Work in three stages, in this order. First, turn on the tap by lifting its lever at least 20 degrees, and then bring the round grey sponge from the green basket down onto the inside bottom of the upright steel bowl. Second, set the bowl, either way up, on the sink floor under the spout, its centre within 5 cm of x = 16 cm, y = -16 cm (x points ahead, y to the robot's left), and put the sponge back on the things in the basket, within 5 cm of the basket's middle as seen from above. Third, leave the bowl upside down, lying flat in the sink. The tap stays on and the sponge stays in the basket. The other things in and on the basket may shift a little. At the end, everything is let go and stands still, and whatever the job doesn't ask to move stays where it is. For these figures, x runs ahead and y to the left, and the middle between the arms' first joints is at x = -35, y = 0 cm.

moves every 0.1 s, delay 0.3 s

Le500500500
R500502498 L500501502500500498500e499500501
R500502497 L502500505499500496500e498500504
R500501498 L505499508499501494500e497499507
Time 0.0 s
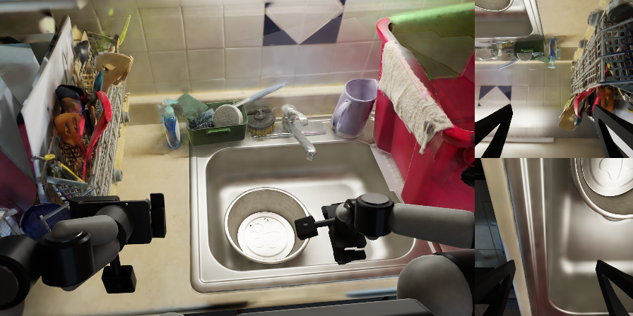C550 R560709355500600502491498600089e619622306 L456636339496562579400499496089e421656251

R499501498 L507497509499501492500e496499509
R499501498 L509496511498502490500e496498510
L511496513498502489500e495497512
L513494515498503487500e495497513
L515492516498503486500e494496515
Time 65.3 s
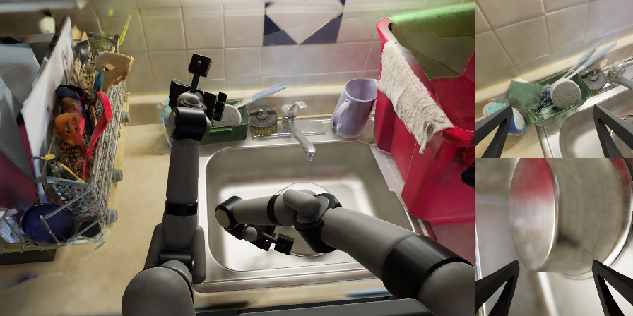C550 R530742391563557553471580448081e539645335 L481663437522550584595509470089e471676324

R510456493503511508500
R515456487499508505500
R520454484498507505500
R520452482499507505500
R520451481498507505500
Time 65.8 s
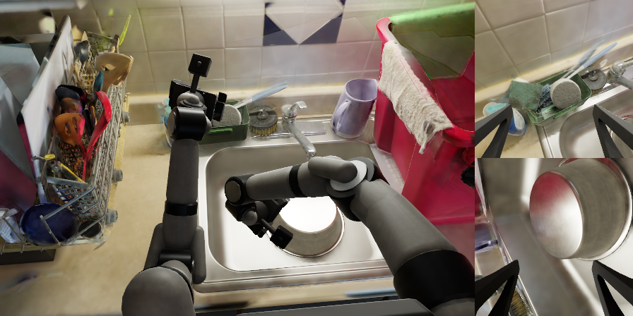C550 R531722388562564545449577461081e550625338 L481663437522550584595509470089e471676324

R520451481498507505500
R513470489499505503500e512469485
R505489497e501487493
R499502498
R498504497
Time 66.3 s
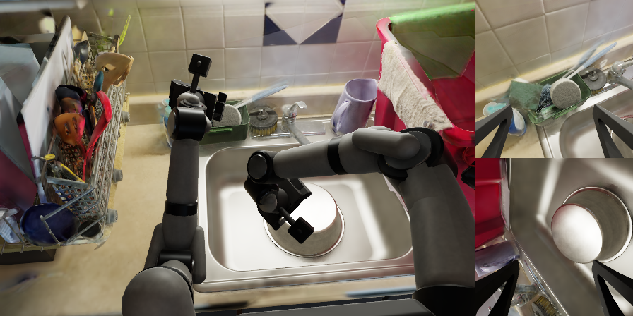C550 R540700380561570537440571465081e563604333 L481663437522550584595509470089e471676324

R499504497
R499503497
R499503497
R499502498
hold
hold
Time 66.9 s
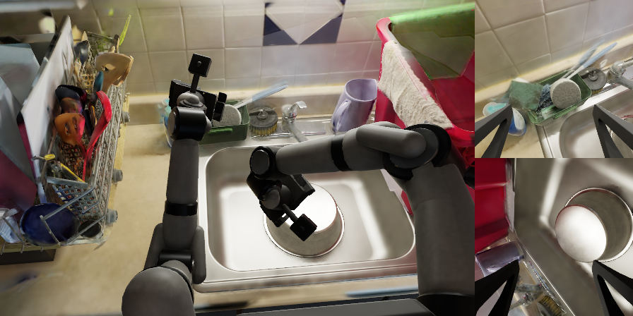C550 R540698379561570536439571465081e563601331 L481663437522550584595509470089e471676324

hold
hold
hold
hold
hold
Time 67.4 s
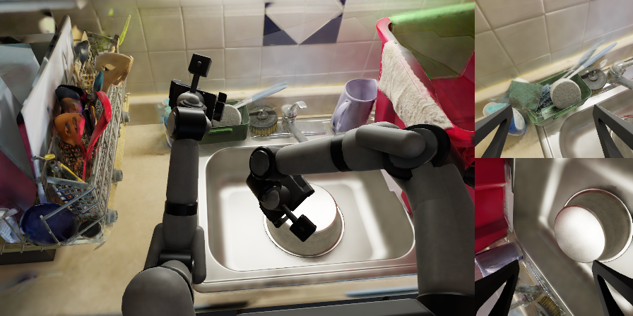C550 R540698379561570536439571465081e563601332 L481663437522550584595509470089e471676324

hold
hold
hold
hold
hold
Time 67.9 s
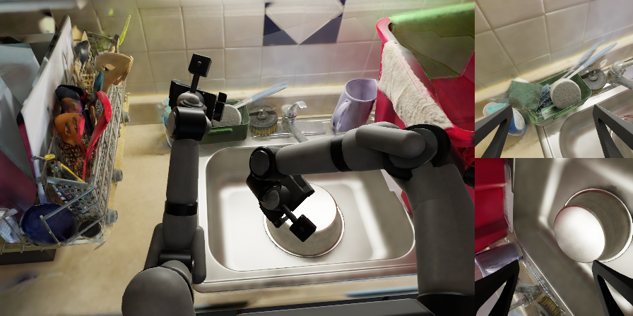C550 R540698379561571536439571465081e563601332 L481663437522550584595509470089e471676324

hold
hold
hold
hold
hold
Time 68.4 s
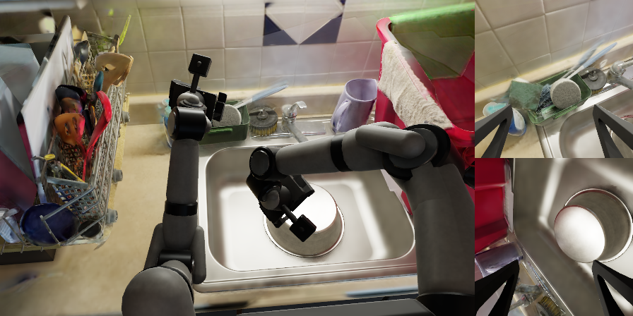C550 R540698379561571536439571465081e563601332 L481663437522550584595509470089e471676324

done
